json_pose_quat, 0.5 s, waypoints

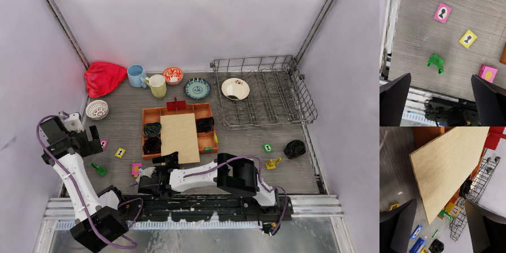R 176 71 84, 82 5 -57, 57 6 82, 68. L 184 406 194, 55 16 -82, 28 -96 0, 85. Camera -167 -5 978, 50 1 -87, -1 -100 -2
{"right": {"position": [0.176, 0.071, 0.084], "rotation": [0.320, 0.600, 0.652, 0.336], "gripper": 0.068}, "left": {"position": [0.184, 0.406, 0.194], "rotation": [0.044, -0.944, -0.132, -0.299], "gripper": 0.085}}

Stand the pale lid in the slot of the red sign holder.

{"right": {"position": [0.227, 0.078, 0.053], "rotation": [0.318, 0.607, 0.645, 0.338], "gripper": 0.073}}
